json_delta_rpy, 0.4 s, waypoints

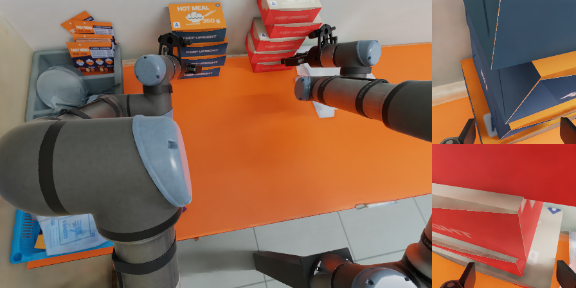R 788 -388 66, 61 35 -71, 36 -92 -15, 86. L 791 30 66, 61 -36 -71, -36 -92 15, 87. Camera 187 83 770, 36 -15 -92, -17 -98 9

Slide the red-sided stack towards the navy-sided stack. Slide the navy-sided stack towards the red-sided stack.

{"right": {"position": {"x": 0.1, "y": 33.8, "z": -1.3}, "rotation": {"roll": 0.0, "pitch": 0.1, "yaw": 0.0}, "grip": 0.99}, "left": {"position": {"x": -0.9, "y": -35.1, "z": 0.0}, "rotation": {"roll": 0.0, "pitch": 0.1, "yaw": -0.1}}}
